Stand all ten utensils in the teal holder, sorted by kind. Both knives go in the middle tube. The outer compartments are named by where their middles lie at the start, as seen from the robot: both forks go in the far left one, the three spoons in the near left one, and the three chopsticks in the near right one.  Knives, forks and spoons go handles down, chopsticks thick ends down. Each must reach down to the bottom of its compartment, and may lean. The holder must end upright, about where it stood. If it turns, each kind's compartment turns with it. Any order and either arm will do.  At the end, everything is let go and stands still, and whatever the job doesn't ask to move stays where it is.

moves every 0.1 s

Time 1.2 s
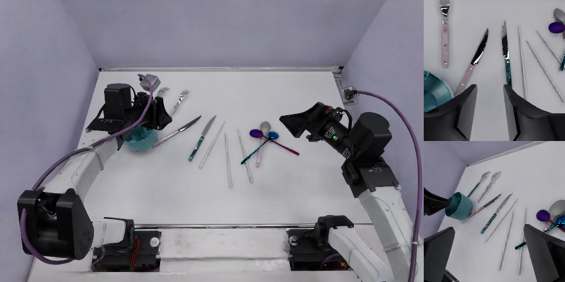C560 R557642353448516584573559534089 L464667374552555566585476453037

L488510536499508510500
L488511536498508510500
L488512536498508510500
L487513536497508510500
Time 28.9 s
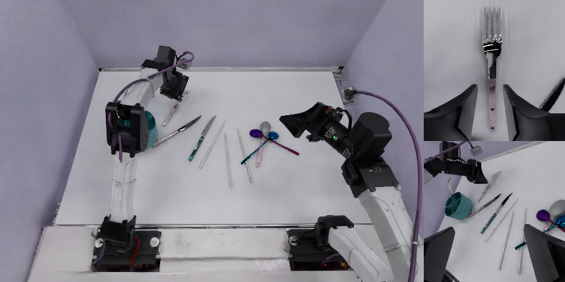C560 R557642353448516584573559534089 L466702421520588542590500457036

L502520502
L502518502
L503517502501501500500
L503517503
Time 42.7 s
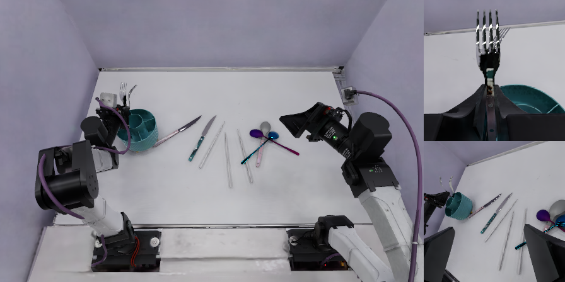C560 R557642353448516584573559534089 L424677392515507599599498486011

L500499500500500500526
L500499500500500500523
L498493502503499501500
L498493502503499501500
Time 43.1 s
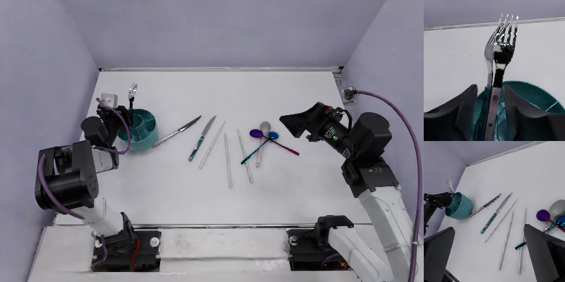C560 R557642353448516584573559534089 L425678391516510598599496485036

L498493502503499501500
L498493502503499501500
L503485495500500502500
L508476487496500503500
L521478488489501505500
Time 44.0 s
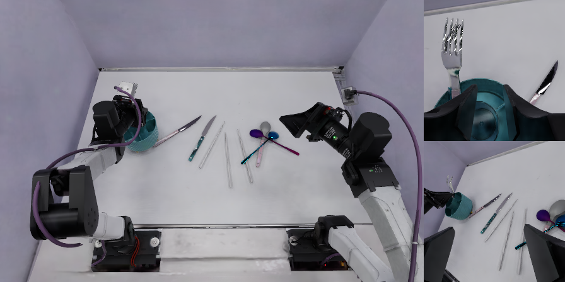C560 R557642353448516584573559534089 L441674389524532592597497476036

L528509502475499513500
L527511501475499513500
L527514499475499513500
L526517496475499513500
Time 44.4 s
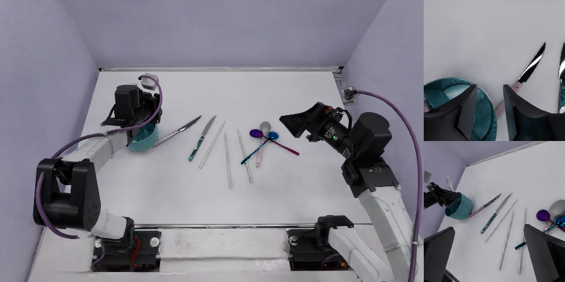C560 R557642353448516584573559534089 L452678389523554581596499473036

L526515495475499513500
L526513495476500512500
L526512494477499512500
L527513492477499511500
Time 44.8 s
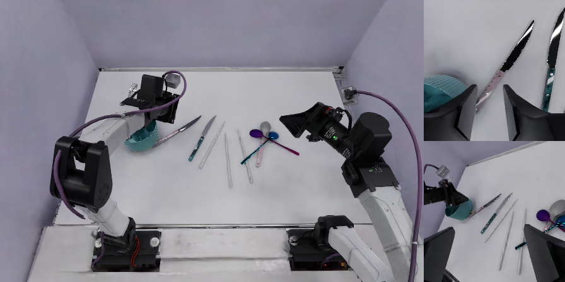C560 R557642353448516584573559534089 L465685387519577560595502468036

L528514491477499511500
L528514490476500511500
L527513490476500510500
L526514488476500511500
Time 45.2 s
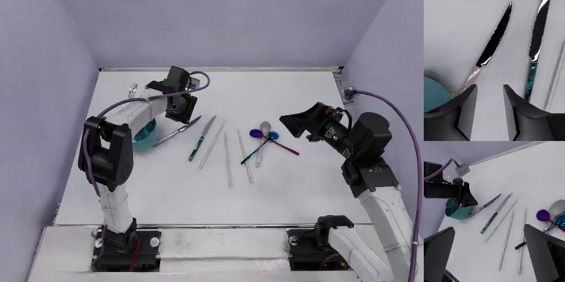C560 R557642353448516584573559534089 L475691385515590541593502464036

L526514486476500511500
L525513485478500511500
L521511485480500510500
L515507485483500508500
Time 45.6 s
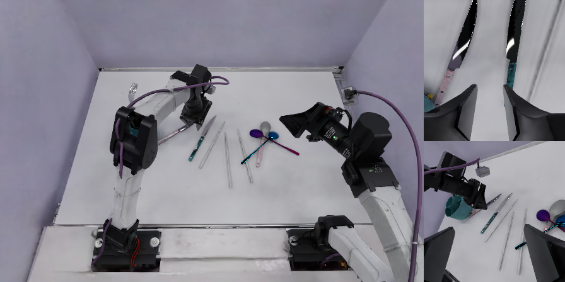C560 R557642353448516584573559534089 L487699383507598517592501460036

L506500489488499506500
L504498490491499505500
L505496492492499504500
L509497495493500503500
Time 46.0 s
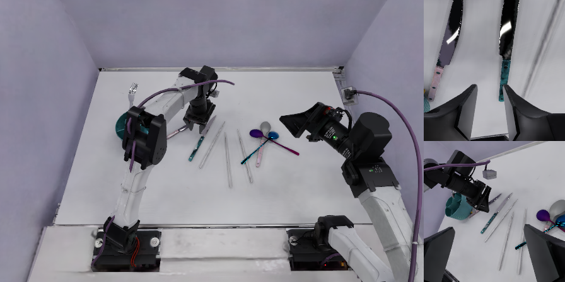C560 R557642353448516584573559534089 L489700381502600507592501461036

L510499496494501503500
L509500494494501503500
L507498493494501503500
L508497495495500502500
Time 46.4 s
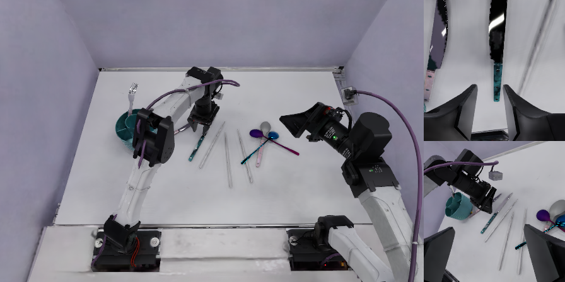C560 R557642353448516584573559534089 L491702380499600501591501459036

L507496495495500502500
L504496495496500501500
L502495495
L500494495
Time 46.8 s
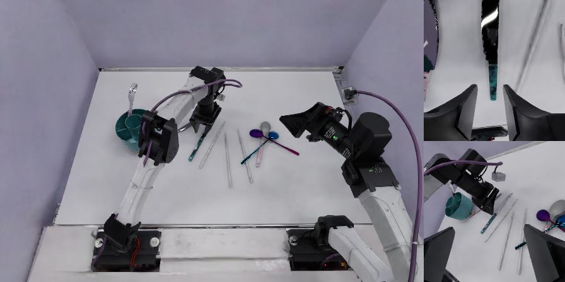C560 R557642353448516584573559534089 L493703379498600497591501459036

L500493498
L501493500
L501494501
L502494501
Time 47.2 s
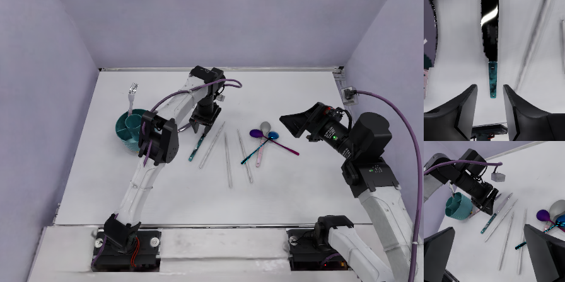C560 R557642353448516584573559534089 L492702378498600496591501459036

L502495502
L501498501
hold
hold
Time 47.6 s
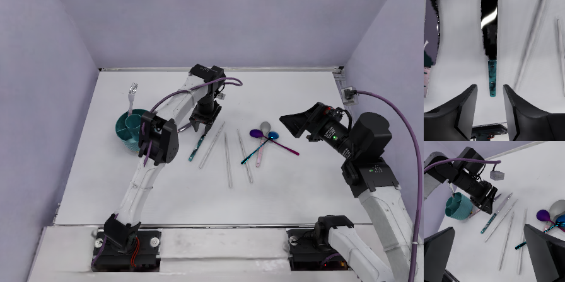C560 R557642353448516584573559534089 L493701379498600497591500459036

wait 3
L500510500
L501517500500501500500
L501522499
L502517501
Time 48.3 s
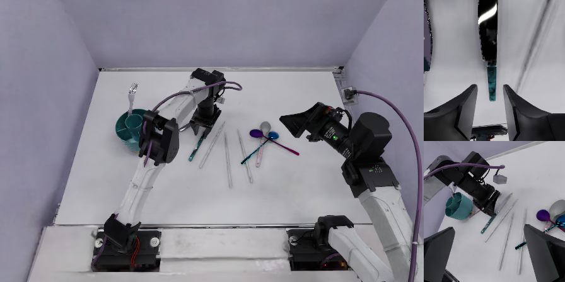C560 R557642353448516584573559534089 L492705377497600494591501459036

L503512504503501499500
L504508506505501498500
L502509505504502499500
L501508504503502499500
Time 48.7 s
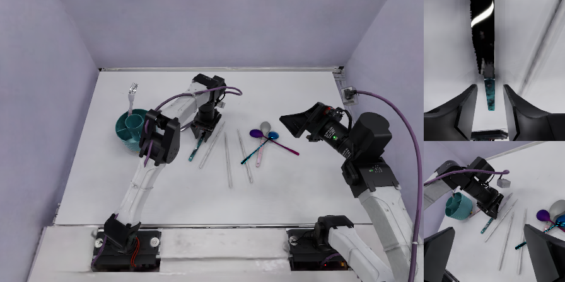C560 R557642353448516584573559534089 L493711377496600494591501458036

L502502506504502498500
L502503506504501498500
L501506504503502499500
L500503503503502499500
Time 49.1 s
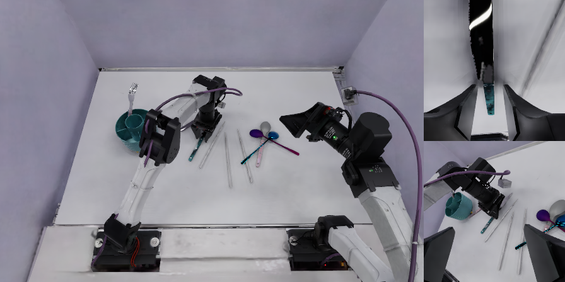C560 R557642353448516584573559534089 L493712377497600495591501458036

L500502504503502499500
L500503504503502499500
L500502504503502499500
L500503504503502499500
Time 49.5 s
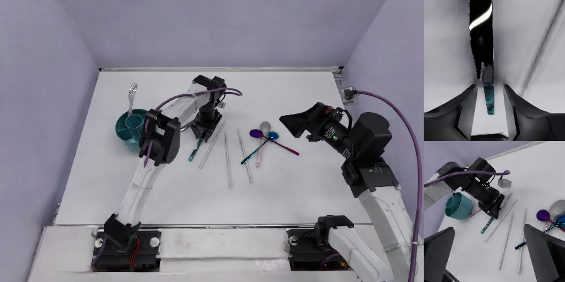C560 R557642353448516584573559534089 L493712377497600495591501458036

L500503504503502499500
L501502504
L501502503
L501502503
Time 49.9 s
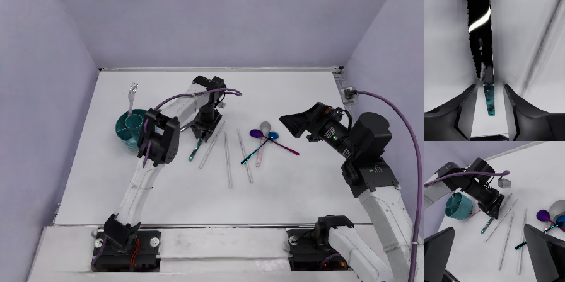C560 R557642353448516584573559534089 L493712377498600496590500457036

L501502503
L501502503
L501502503
L501502503
L501502502
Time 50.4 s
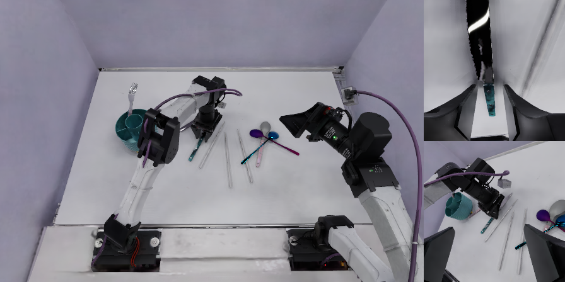C560 R557642353448516584573559534089 L493712377498600496590500456036

L501502503501499500464
L501502503501499500464
L499502502501499501476
L498502502500499501489
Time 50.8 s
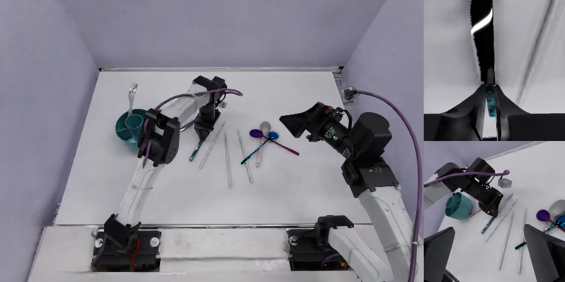C560 R557642353448516584573559534089 L494712378499600497590500456012

L498502501500499501489
L498502501500499501489
L498502501
L498502501
L498502501
L498502501
L497487501501499500490
L495473502
L489460502506498497490
L483448502509497493490
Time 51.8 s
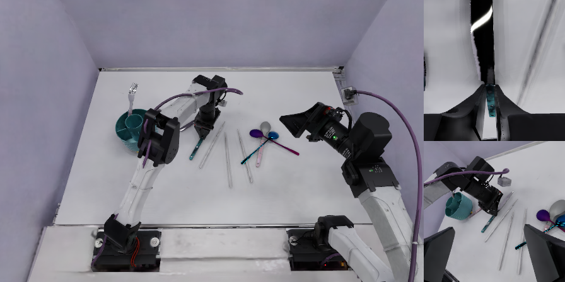C560 R557642353448516584573559534089 L494711379498600499590501456012

L475442497512496489490
L471431503519496484490
L473428509524496480490
L477432511526497478490
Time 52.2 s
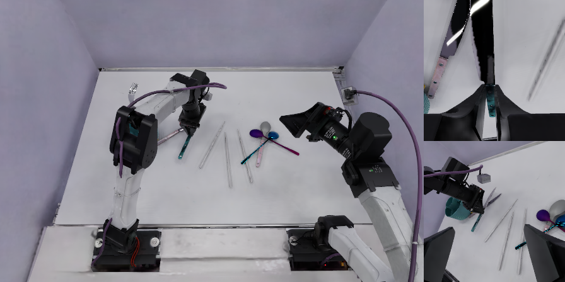C560 R557642353448516584573559534089 L481699377505599513593500464012

L480439511525499478490
L482445508524500479490
L482446507523501480490
L481444506523502481490
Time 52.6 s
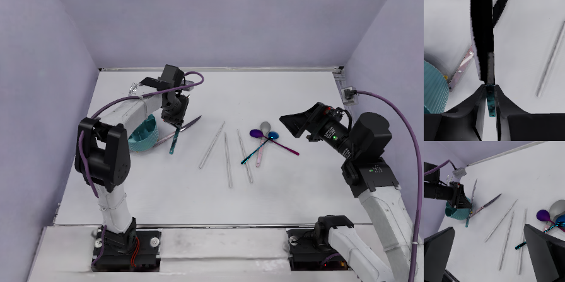C560 R557642353448516584573559534089 L471689379517593533595493469012

L481441506523503482490
L481441504523504483490
L481442502522504485490
L481444500520505486490
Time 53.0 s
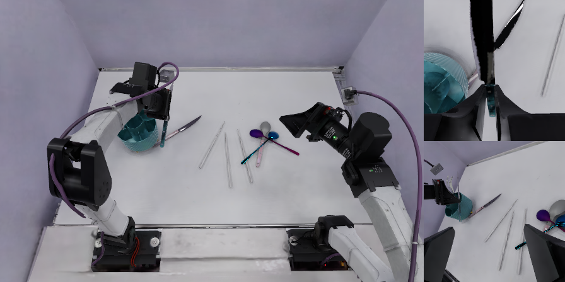C560 R557642353448516584573559534089 L461677381526583550595488472012

L481444499519506488490
L481445498519506489490
L481446495518507491490
L481446493517507492490
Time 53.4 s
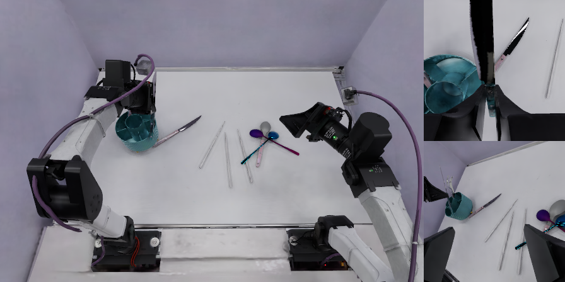C560 R557642353448516584573559534089 L451666382529573561595485472012

L481445493517508493490
L480445493517508494490
L480444494519508496490
L481441495522508496490
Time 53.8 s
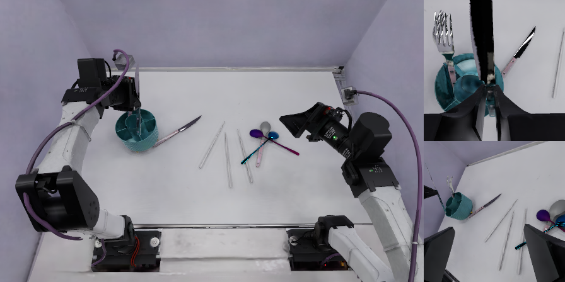C560 R557642353448516584573559534089 L441659382530567567595485473012

L483440499527508498490
L484440502532508499490
L494453504531508500490
L503467504528508501490
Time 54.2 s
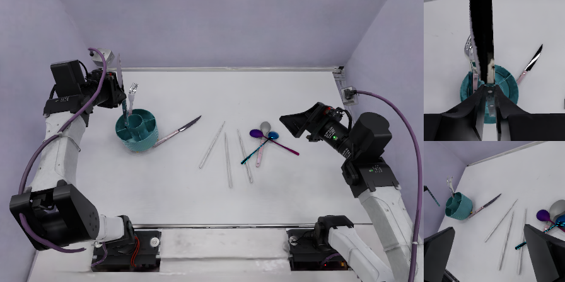C560 R557642353448516584573559534089 L431650383528551581596491472012

L509474506526508501490
L511475507525508502490
L511471505521507501490
L511466502517507501490
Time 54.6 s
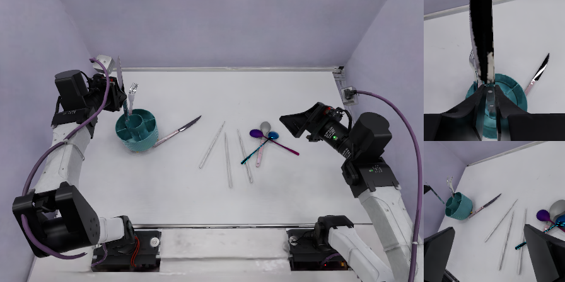C560 R557642353448516584573559534089 L431652386528541587596496471012

L511465499514507501490
L512469496511507500490
L512472494510507500490
L512473494509507500490
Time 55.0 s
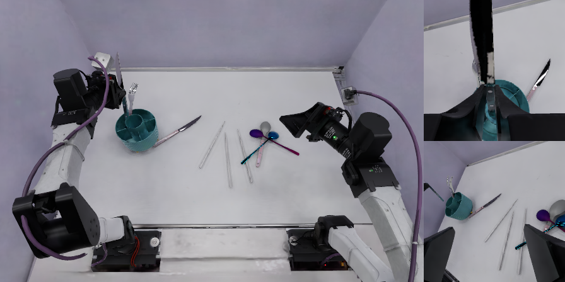C560 R557642353448516584573559534089 L431649387528538588595498470012

L511476494508507500490
L509485496505505499490
L505496498501503499490
L502503500
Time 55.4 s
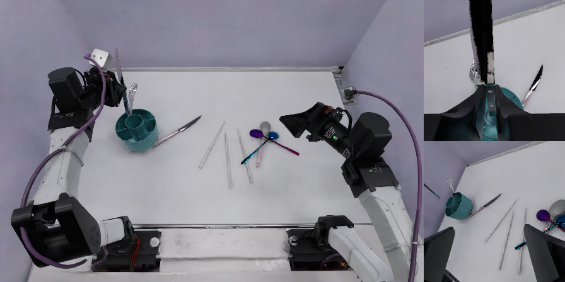C560 R557642353448516584573559534089 L434642385533530589594500465012

L500505501
L499505501
L499505501
L499505501
L499505501
L499504501
L499504501
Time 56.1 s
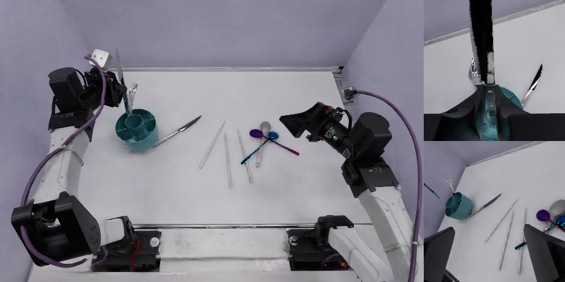C560 R557642353448516584573559534089 L434643386534531589593500464012

L499502500
hold
hold
hold
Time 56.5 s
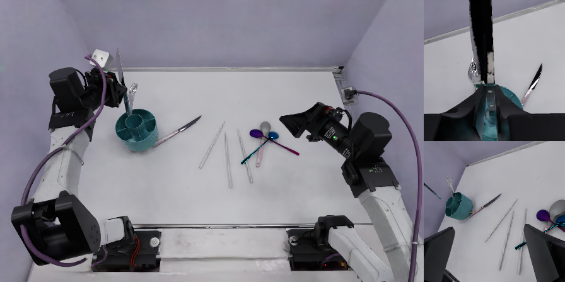C560 R557642353448516584573559534089 L434643385534531589593499464012

hold
hold
hold
hold
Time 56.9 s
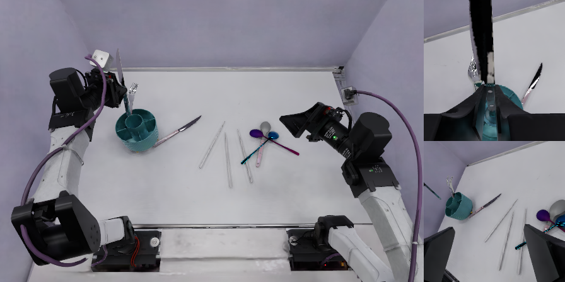C560 R557642353448516584573559534089 L434644385534532589594499465012

L500498500
L500513500
L500528499
L500531499
L499538499
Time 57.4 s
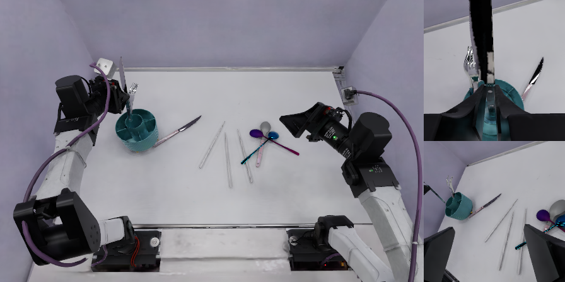C560 R557642353448516584573559534089 L434651384534534588594497465012

L498534502504500501490
L498528504505500501490
L498532504504500501490
L497528504505500501490
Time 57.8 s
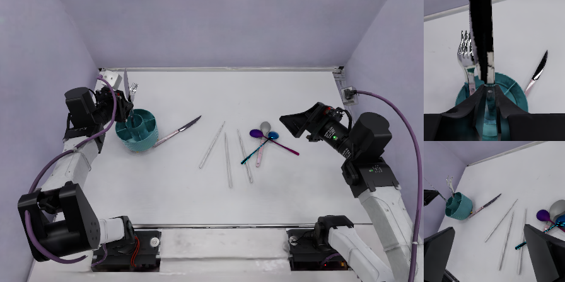C560 R557642353448516584573559534089 L434663384534535587594497465012

L497527503506500502490
L497519503505500501490
L497514503505500501490
L497510504505500501490
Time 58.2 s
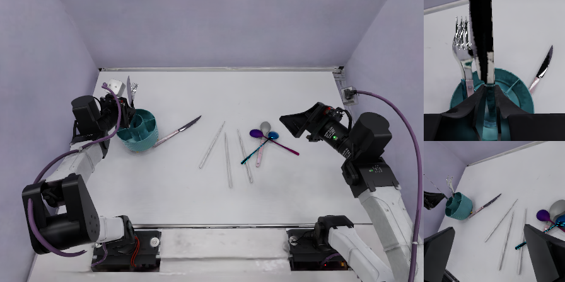C560 R557642353448516584573559534089 L434669384534534588594497465012

L497513502505500501490
L497515500503500501490
L497514500
L497510500503500501490
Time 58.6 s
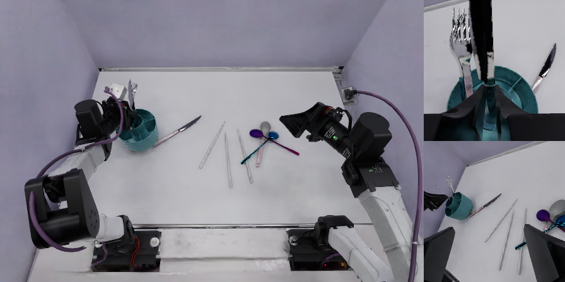C560 R557642353448516584573559534089 L434673384534534588594498465012

L497508500503500501490
L497510499
L497511499
L497510499
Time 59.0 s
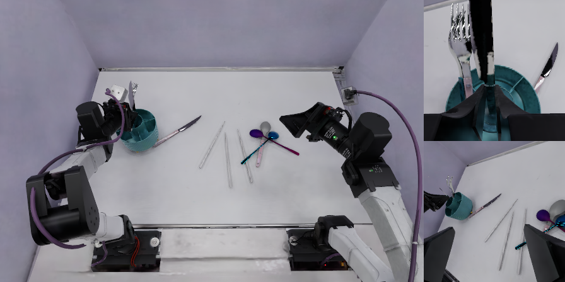C560 R557642353448516584573559534089 L434676385534533588594498465012

L497507499
L497504499
L497502499
L497503498
